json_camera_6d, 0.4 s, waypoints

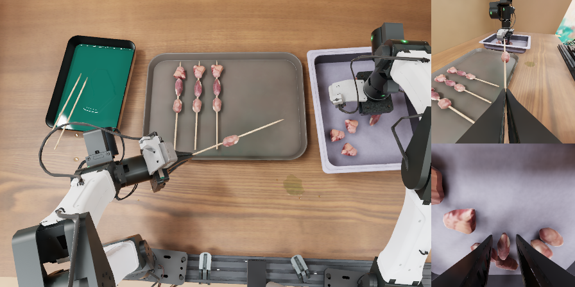R 372 -95 918, 8 30 95, -4 -95 30, 38. L -63 30 809, 90 -23 38, 35 89 -30, 3. Camera 880, -4 -30 -95
{"right": {"position": [0.372, -0.095, 0.918], "rotation": [-0.996, 0.065, 0.068, -0.042, -0.953, 0.299], "gripper": 0.038}, "left": {"position": [-0.063, 0.030, 0.809], "rotation": [0.271, -0.405, -0.873, 0.354, 0.885, -0.301], "gripper": 0.003}}

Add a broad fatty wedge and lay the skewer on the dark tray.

{"right": {"position": [0.373, -0.093, 0.917], "rotation": [-0.996, 0.058, 0.074, -0.034, -0.954, 0.297], "gripper": 0.037}, "left": {"position": [-0.063, 0.030, 0.809], "rotation": [0.271, -0.405, -0.873, 0.354, 0.885, -0.301], "gripper": 0.000}}
